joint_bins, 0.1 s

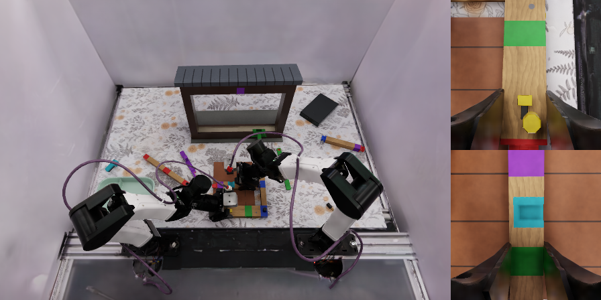R joints 42 96 48 -8 -32 -38, 219 -11 28, -1 70 -71, 100 0 -1, 30. L joints -54 77 16 24 31 21, 116 22 29, 1 -86 -50, -100 0 -1, 40. Camera -179 23 949, 51 2 -86, 0 -100 -2

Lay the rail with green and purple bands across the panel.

128 128 128 128 128 128 0 128 127 128 127 128 128 0
